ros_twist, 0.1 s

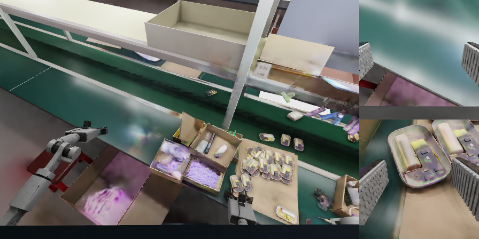R 329 -281 19, 79 -21 -58, -26 -97 0, 59. L 606 433 161, 74 0 -67, -3 -100 -3, 81. Base. Camera 60 0 889, 64 0 -77, 0 -100 0

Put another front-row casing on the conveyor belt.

right_twist: {linear: {x: 0.000, y: 0.000, z: 0.000}, angular: {x: 0.00, y: 0.00, z: 0.00}}
right_gripper: {position: 0.038}
left_twist: {linear: {x: 0.000, y: 0.000, z: 0.000}, angular: {x: 0.00, y: 0.00, z: 0.00}}
left_gripper: {position: 0.081}
cmd_vel: {linear: {x: 0.000, y: 0.000}, angular: {z: 0.00}}
